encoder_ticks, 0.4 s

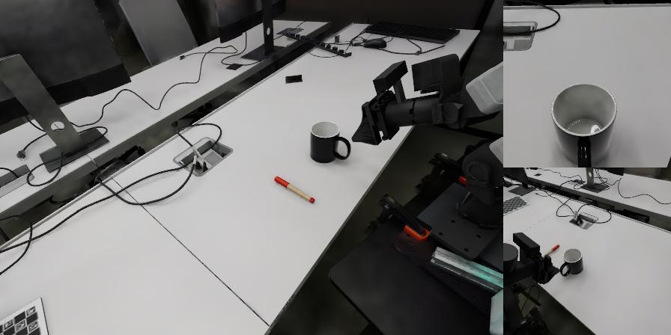R joints -19 68 9 29 -26 -15, 284 -32 115, 88 15 -45, 18 -98 1, 42. Camera -26 458 527, 66 -34 -67, -57 -81 -14
1826,2825,2151,2380,1753,1881,42

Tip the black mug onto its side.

1822,2838,2138,2365,1745,1869,42
